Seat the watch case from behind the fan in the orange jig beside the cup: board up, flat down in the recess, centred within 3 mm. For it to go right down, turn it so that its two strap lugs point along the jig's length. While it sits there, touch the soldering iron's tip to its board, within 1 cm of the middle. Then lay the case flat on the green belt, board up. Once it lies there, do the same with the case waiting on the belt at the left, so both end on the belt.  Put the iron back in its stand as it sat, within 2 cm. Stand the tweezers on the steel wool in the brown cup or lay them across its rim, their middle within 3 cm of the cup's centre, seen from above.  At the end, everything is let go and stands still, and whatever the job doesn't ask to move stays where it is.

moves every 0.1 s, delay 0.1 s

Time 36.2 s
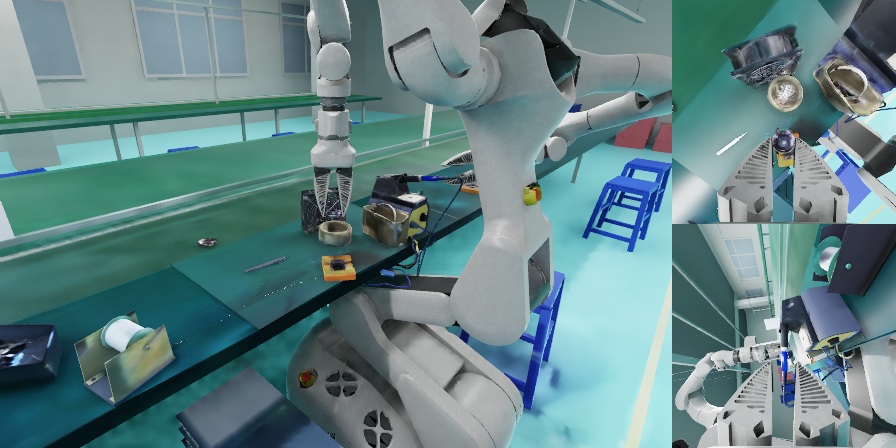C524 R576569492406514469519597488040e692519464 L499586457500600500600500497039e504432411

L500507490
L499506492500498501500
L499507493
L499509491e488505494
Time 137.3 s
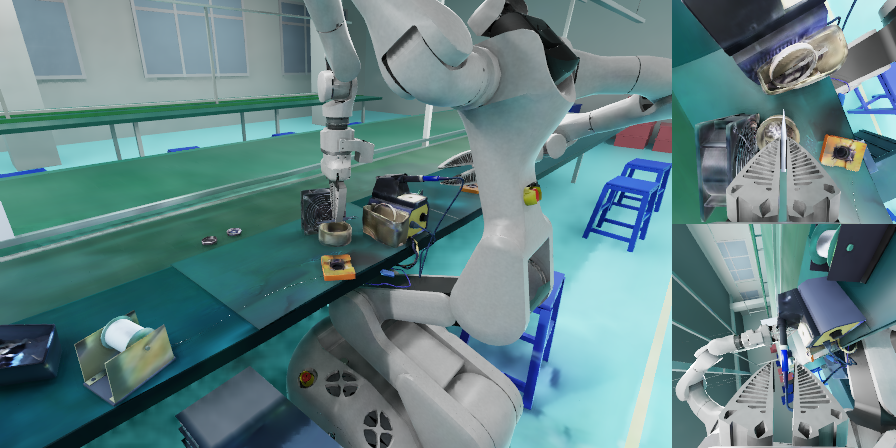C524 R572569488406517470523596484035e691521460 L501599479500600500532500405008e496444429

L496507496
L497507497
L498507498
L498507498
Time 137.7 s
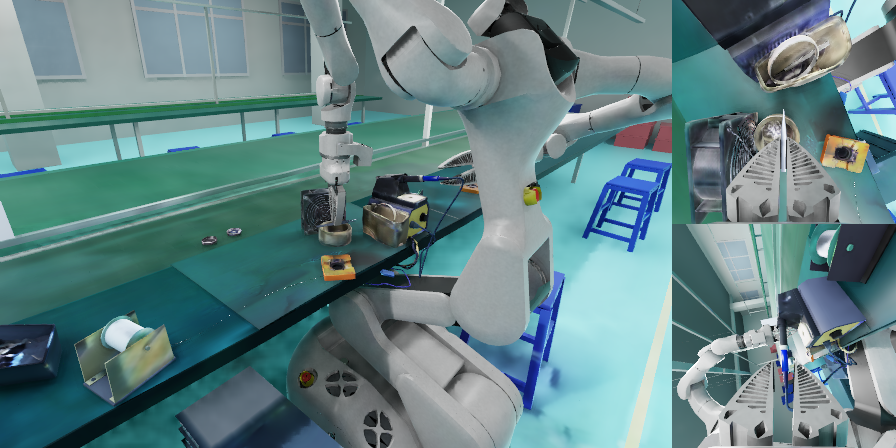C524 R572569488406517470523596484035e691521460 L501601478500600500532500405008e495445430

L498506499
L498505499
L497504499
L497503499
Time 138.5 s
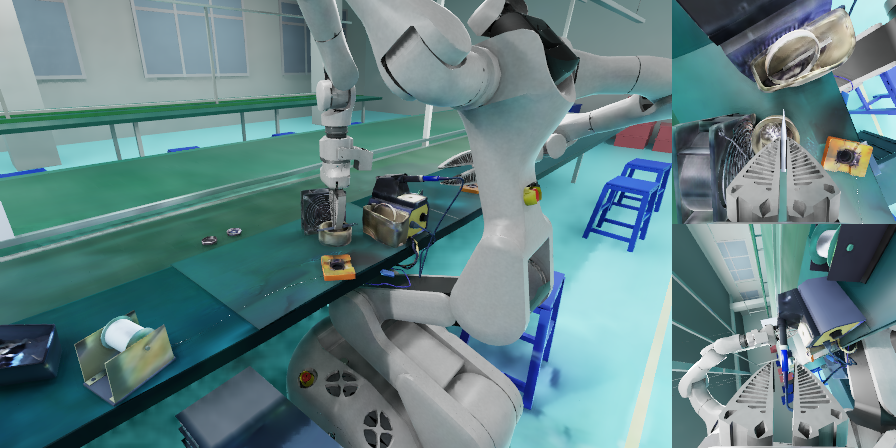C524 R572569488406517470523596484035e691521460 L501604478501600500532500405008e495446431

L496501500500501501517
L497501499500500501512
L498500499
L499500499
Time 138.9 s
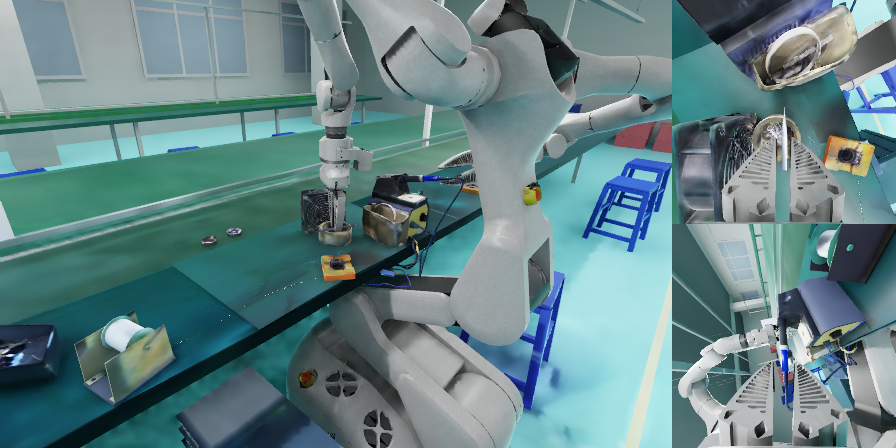C524 R572569488406517470523596484035e691521460 L501604478500600501531500405023e495446431

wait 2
L500494499
L500488499
L500484501
L501483502
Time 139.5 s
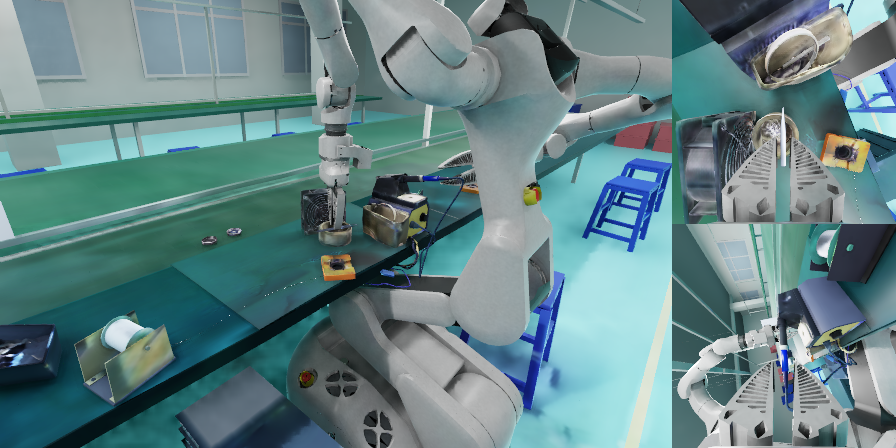C524 R572569488406517470523596484035e691521460 L500602477499600500532500405023e495445430

L501483502
L501483502
L502483502
L502483502
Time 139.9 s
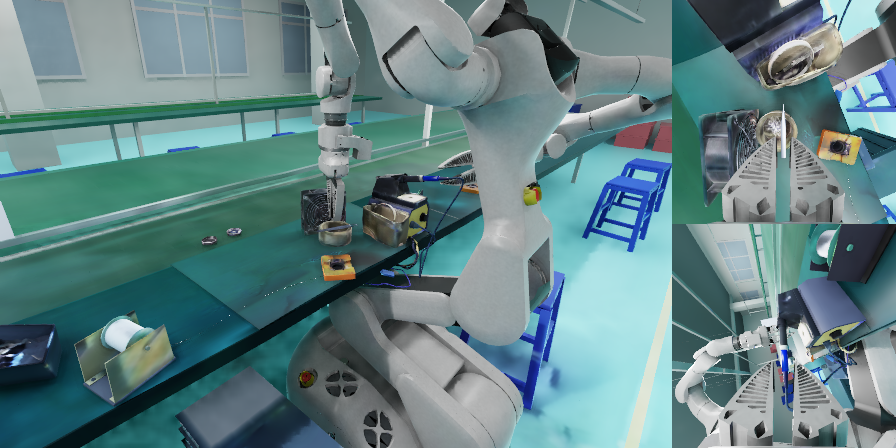C524 R572569488406517470523596484035e691521460 L500596477499600500532500405023e497442426

L502489502
L503495502
L503498502
L503499502
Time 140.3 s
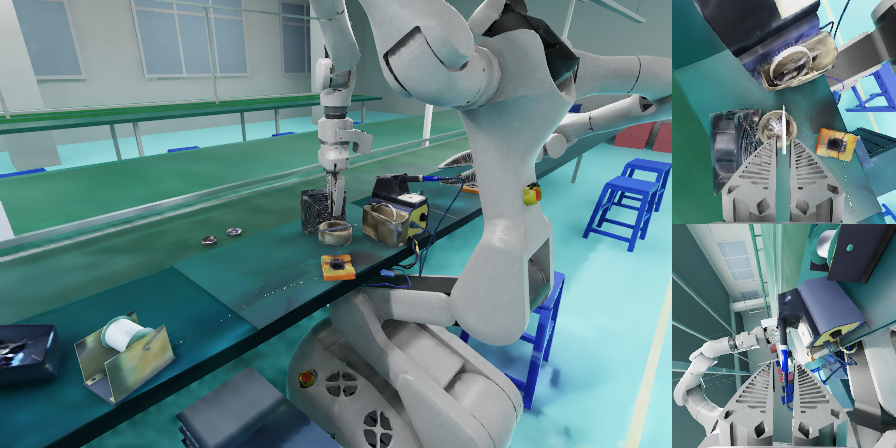C524 R572569488406517470523596484035e691521460 L500592477499600500532500405023e498440424

L502499502
L502499502
L501499501
hold
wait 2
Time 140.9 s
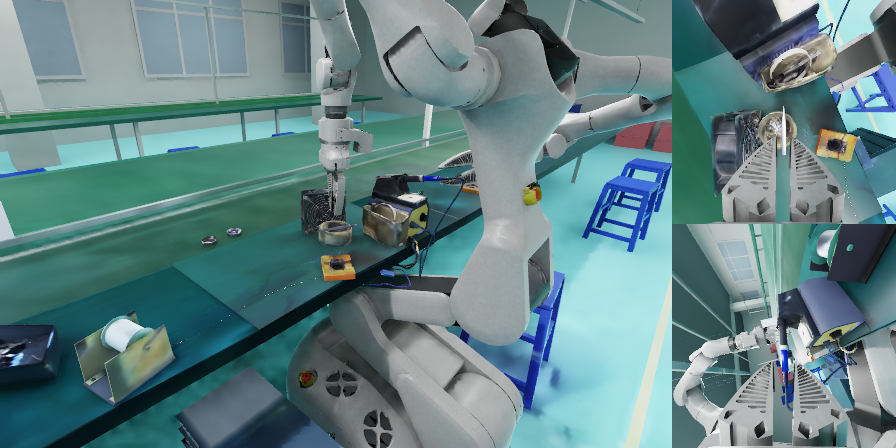C524 R572569488406517470523596484035e691521460 L500592478500600500532500405023e498440424

hold
hold
hold
hold
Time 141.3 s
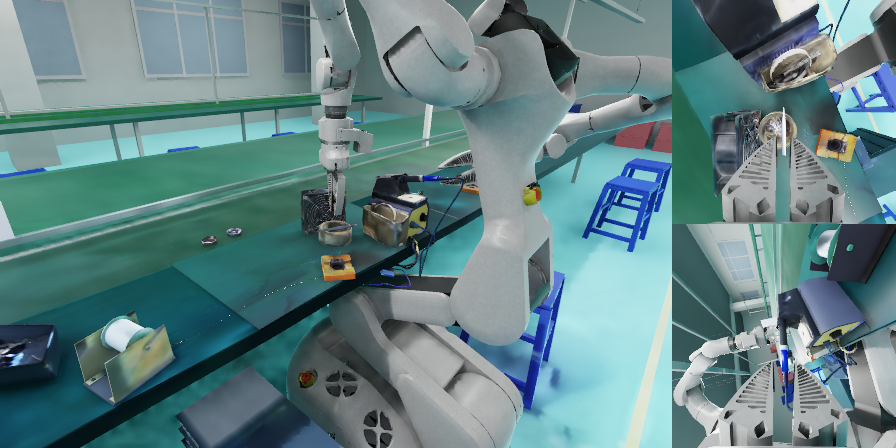C524 R572569488406517470523596484035e691521460 L500592478500600500532500405023e498440424

hold
hold
hold
hold
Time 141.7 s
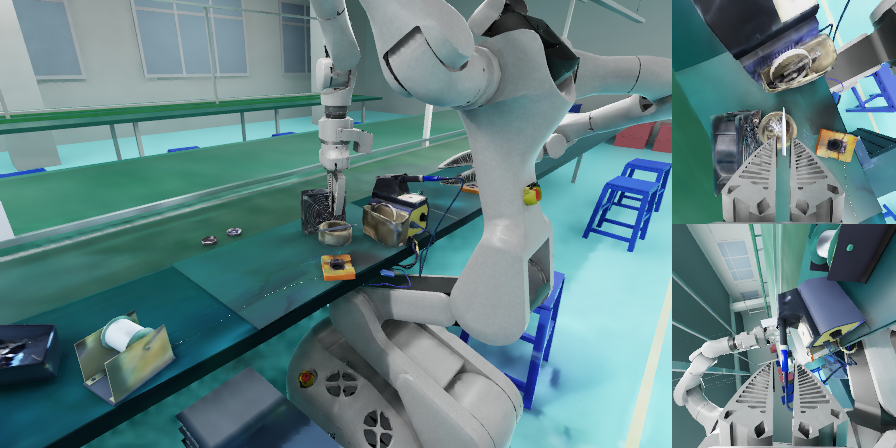C524 R572569488406517470523596484035e691521460 L500592478500600500532500405023e498440424

done
